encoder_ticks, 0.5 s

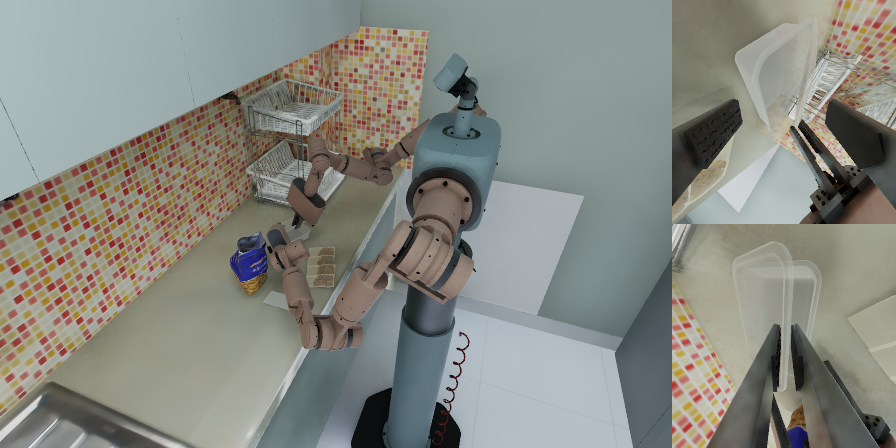R joints -43 103 54 -74 -2 106 146, 538 -110 92, 39 -14 -91, -85 32 -42, 9. L joints -113 -89 143 -81 -42 32 -87, 546 -42 72, 37 -83 -41, 51 -18 84, 81. Camera -70 995 951, 31 -76 -56, -93 -38 0
1562,3220,2657,1210,2022,3249,3711,9,759,1031,3677,1125,1565,2413,1059,81

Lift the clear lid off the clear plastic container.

1565,3218,2664,1213,2030,3249,3707,6,738,1066,3686,1153,1373,2358,1236,76
